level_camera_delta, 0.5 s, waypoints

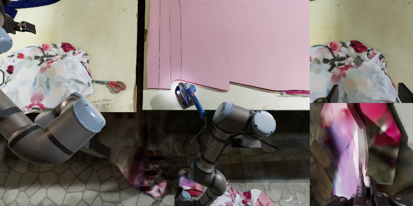R 204 1848 -75, 15 83 53, -55 52 -66, 9. L -584 666 611, -1 88 47, 100 0 1, 87. Camera 1979, -1 93 37, 100 1 0

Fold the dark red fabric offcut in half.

R494469481499500499521
